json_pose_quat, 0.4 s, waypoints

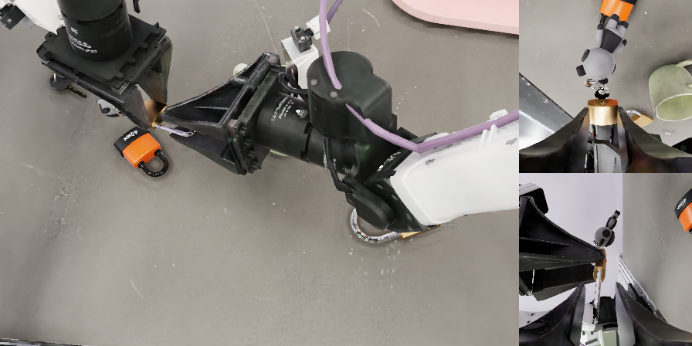R 249 105 161, 41 89 -19, -8 -17 -98, 32. L 261 149 165, 0 5 -100, 91 -42 -2, 29. Camera -114 -10 728, 48 5 -88, 8 -100 -1
{"right": {"position": [0.249, 0.105, 0.161], "rotation": [0.622, -0.754, 0.162, -0.136], "gripper": 0.032}, "left": {"position": [0.261, 0.149, 0.165], "rotation": [0.020, -0.843, -0.537, -0.014], "gripper": 0.029}}

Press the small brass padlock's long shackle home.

{"right": {"position": [0.212, 0.051, 0.158], "rotation": [0.604, -0.767, 0.093, -0.195], "gripper": 0.034}, "left": {"position": [0.252, 0.176, 0.142], "rotation": [0.028, -0.842, -0.536, -0.041], "gripper": 0.000}}
